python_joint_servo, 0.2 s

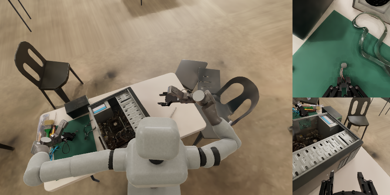R joints 31 49 -18 -124 28 47 56, 386 -57 310, 30 81 -50, 95 -23 20, 50. L joints -69 101 117 -72 -63 -12 -44, 277 599 15, 52 -31 -80, -51 -86 1, 9. Camera -161 30 1217, 53 0 -85, -3 -100 -2
right.servo_j([0.541, 0.863, -0.312, -2.164, 0.481, 0.824, 0.973])
right.gripper.move(0.050)
left.servo_j([-1.206, 1.754, 2.046, -1.259, -1.091, -0.209, -0.763])
left.gripper.move(0.009)

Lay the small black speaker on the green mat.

left.servo_j([-1.206, 1.750, 2.046, -1.255, -1.094, -0.209, -0.763])
left.gripper.move(0.022)
